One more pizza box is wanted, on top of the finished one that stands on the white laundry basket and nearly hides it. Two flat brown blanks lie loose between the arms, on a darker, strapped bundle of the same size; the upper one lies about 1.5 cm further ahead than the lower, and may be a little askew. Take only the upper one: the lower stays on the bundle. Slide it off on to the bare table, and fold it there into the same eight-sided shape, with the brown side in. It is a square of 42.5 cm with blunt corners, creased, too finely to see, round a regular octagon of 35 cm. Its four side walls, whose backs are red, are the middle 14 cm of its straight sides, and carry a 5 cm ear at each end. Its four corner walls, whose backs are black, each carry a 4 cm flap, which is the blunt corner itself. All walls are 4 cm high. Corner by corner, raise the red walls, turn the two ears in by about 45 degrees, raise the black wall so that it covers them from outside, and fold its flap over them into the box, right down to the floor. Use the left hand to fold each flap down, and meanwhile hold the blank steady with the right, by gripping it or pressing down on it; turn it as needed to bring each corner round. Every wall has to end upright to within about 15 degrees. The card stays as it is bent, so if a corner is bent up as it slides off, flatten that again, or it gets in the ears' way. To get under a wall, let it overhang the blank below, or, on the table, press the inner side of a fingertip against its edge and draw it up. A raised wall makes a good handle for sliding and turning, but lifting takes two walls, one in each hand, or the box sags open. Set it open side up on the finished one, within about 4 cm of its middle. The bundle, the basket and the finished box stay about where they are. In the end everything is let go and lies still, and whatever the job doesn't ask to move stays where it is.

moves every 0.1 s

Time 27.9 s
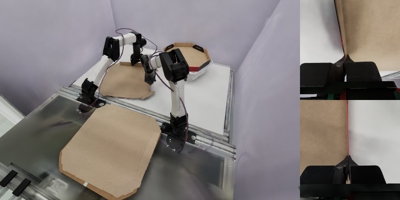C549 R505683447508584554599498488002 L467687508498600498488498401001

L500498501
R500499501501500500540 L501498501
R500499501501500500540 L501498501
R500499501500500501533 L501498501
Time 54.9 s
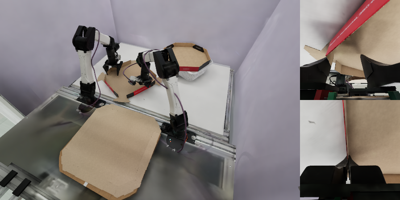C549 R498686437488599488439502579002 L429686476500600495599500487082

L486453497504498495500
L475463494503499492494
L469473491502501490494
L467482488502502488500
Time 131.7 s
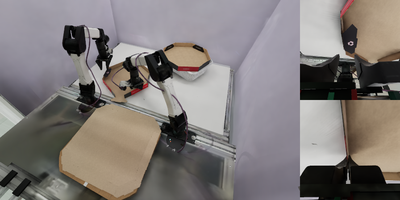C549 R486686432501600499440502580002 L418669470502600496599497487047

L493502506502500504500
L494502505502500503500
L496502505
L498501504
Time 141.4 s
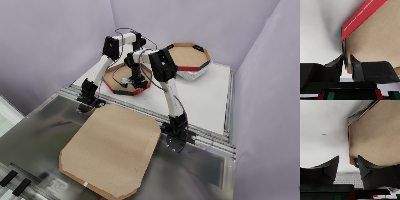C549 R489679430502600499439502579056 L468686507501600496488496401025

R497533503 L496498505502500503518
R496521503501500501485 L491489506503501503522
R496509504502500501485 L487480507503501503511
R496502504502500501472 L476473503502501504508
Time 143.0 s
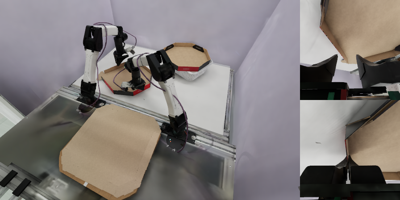C549 R489686431501600499439502579002 L438672492506599488542486410057

R500499500 L472496484500472496500
R500498500 L472496485500472497500
L472497484500472497506
L472497484499472497506
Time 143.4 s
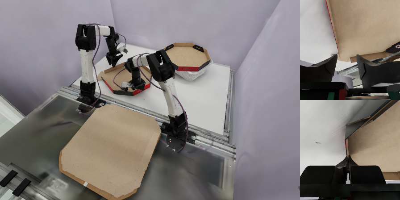C549 R489686431501600499439502579002 L428672485512599488566483427061

L472498483499472497506
L472498484499472497500
L472499483499472497500
L472498483499472497500
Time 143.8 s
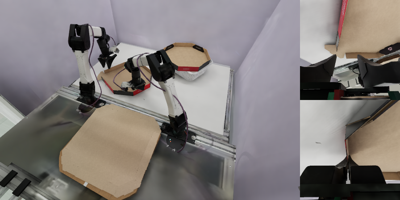C549 R489686431501600499439502579002 L418671479518598489584479449064

L481498489500481498500
L483500490500483498500
L486502491500485498500
L485504488499484498500
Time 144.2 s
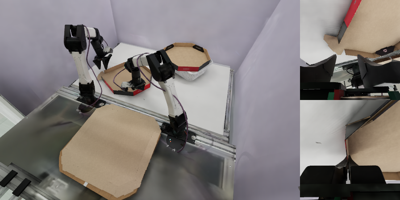C549 R489686431502600499439502579002 L413671474522597491591476467064

L487502492500488499500
L490502494501490500506
L493503494501492500506
L493504493500492499500
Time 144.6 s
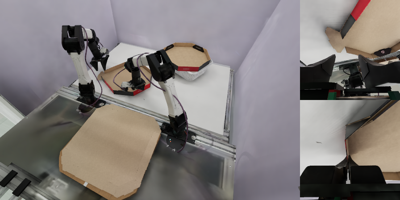C549 R489686430502600499439502579002 L410672471524597492594475477070

L492503494500492499500
L492503495500493500500
L493503495501493500500
L494504494501494500500
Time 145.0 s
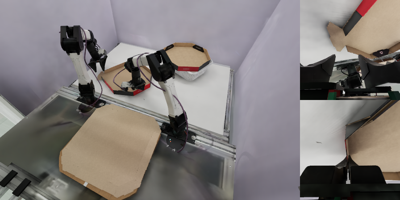C549 R489686430502600499439502579002 L408673469525596493595474485070

L495503496501495500500
L496502498501497500500
L498501500
L498501500
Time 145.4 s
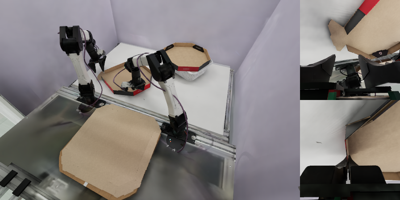C549 R489686430502600499439502579002 L407673469526596494596473488070

L498501500
L498501500
L498501500
hold
hold
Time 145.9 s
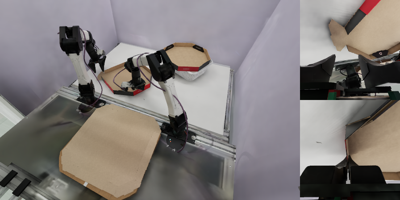C549 R489686430502600499439502579002 L407673469526596494596473488070

hold
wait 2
L511507505
L524514510
R500500500 L526516511500499501500
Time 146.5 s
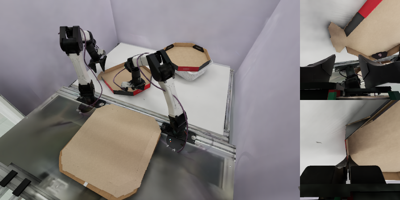C549 R489686430502600499439502579002 L409674470526597496596474488070

L525526509
L519536505
L512537503498498501500
L510534504
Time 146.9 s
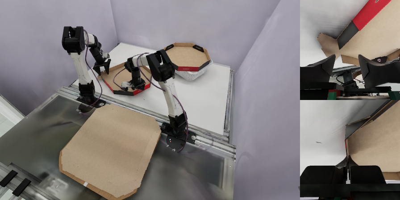C549 R489686430502600499439502579002 L414682470525597495596474489070

L507526506
L505522506
L503516504
L502512503
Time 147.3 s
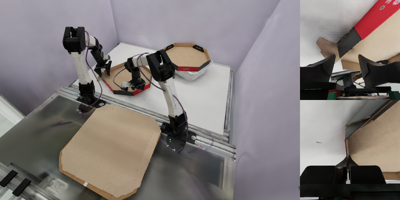C549 R489686430502600499439502579002 L415686471525597496596474490070

L495501493499501507507
L488492484500501513507
L487491482500501514505
L490493471501501519506
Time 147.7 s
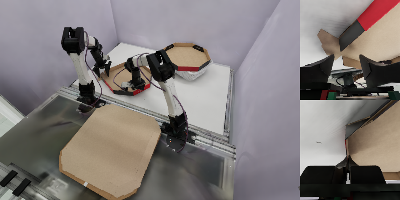C549 R489686430502600499439502579002 L413684469520598498597480489076

L495498463501501522506
L498503463499500520505
L503508471500499515500
L507512480500497510500
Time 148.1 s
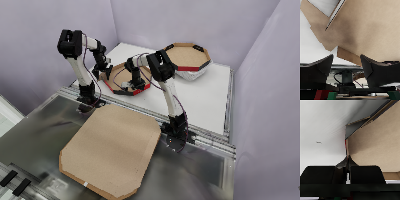C549 R489686430502600499439502579002 L414683458505600499599495486082

L519512489499498507500
L530507501500498505500
L537502514502498503500
L539500521502497503500
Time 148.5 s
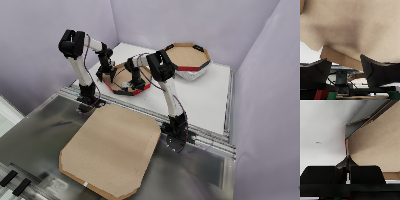C549 R489686430502600499439502579002 L423686454501600496599498486082

L530500523503497503500
L521500520502497503500
L496500520502497503500
L477500521501498503500
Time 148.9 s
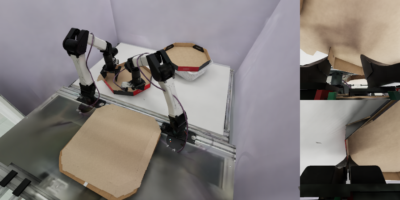C549 R489686430502600499439502579002 L428686459501600497599499487082

L467499522501499503500
L463499529501501503500
L465498534500504503500
L472499531500505503500
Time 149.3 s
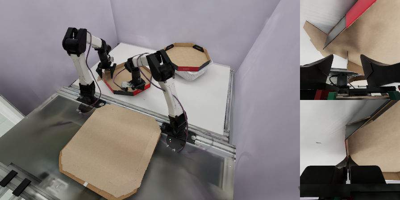C549 R489686430502600499439502579002 L418685467502600500600498493082

L481500534499505503500
L491500536498506503500
L497501538498505503500
L506502538498504503500
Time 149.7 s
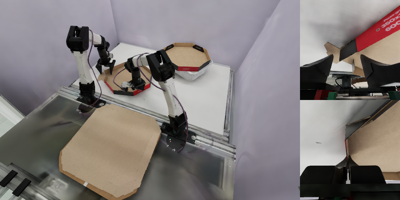C549 R489686430502600499439502580002 L416685479502600501600498491082

L514503533497503503500
L525504516497503503500
L536505499497502503500
L530505487496502504500
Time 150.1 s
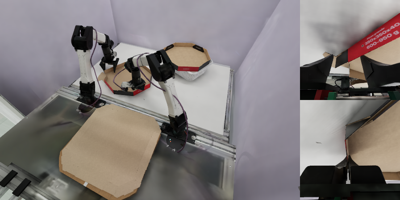C549 R489686430502600499439502580002 L423686485502600501599498488082

L528503481497500504500
L524503477497498504500
L518503477497497504500
L515499481499499503500
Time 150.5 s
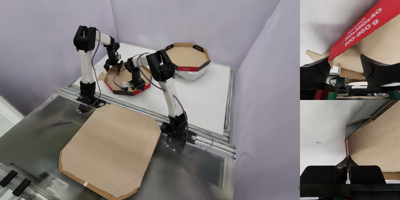C549 R489686430502600499439502580002 L430687479501600497599499487082

L501485489501499501500
L489473492501498499500
L482463493500499498500
L478459491498500497500
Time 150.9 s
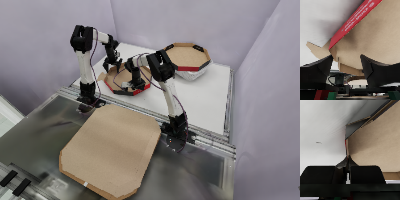C549 R489686430502600499439502580002 L428681477503600500599497490082

L469470486497501494494
L466480484497503491494
L465489482497504489495
L475496482496505492500
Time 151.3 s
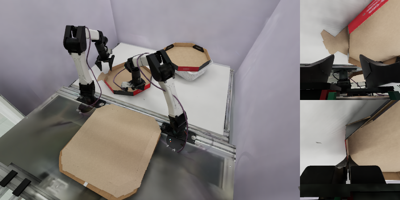C549 R489686430502600499439502580002 L417674474511599500599489494077

L482498484496506492494
L486499486496506493494
L486498487497505493500
L485497488497504494500
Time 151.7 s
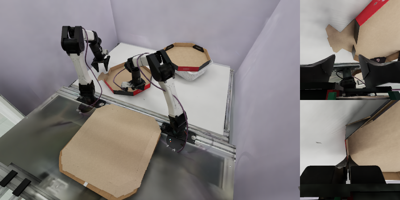C549 R489686430502600499439502580002 L411674472517598498598483492071

L489497489498504494500
L493498489497505495500
L494498489497505495500
L495498490497504496500
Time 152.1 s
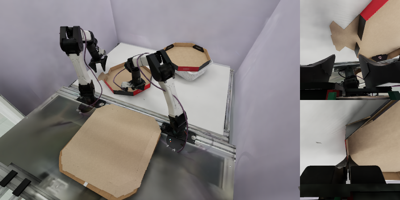C549 R489686430502600499439502580002 L408674471521598498597479491071

L494498490497503496500
L495498490497503496500
L498498491498503497500
L501498493498503497500
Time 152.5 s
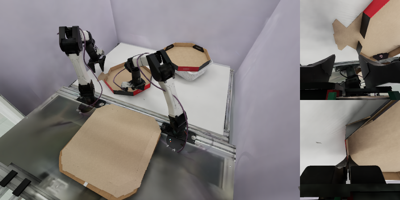C549 R489686430502600499439502580002 L406674470523597498597476491071

L503499493498503498500
L503499494498503498500
L502499494498502498500
L502499495498502499500
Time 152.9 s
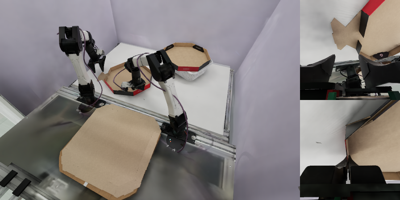C549 R489686430502600499439502580002 L406674469525597497596475489071

L501499496
L501499498
hold
hold
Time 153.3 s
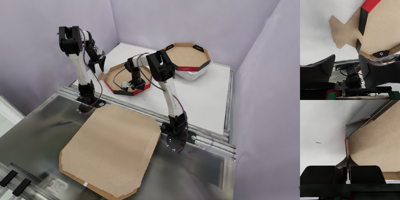C549 R489686430502600499439502580002 L406673468525597495596475489071

hold
hold
R500491500498500503500 L499503510500500500512
R499482500496500506500 L498506519500500500512
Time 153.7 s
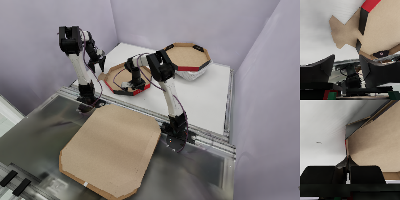C549 R489686430501600498439502579002 L406673468525597495596475489078

R498473499494500509500 L498520520500500500509
R497466501493500511500 L499533520
R497473502494500510500 L501539513
R497484501496500507500 L502540510
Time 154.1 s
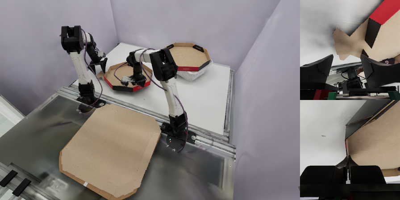C549 R489678431494600494440501580002 L406679471525596493596474489083

R497494498497499504500 L508529506502500500494
R497498499498499502500 L515518506503500500494
R497498500 L518508505503500500483
R497498500 L518502504503499500487
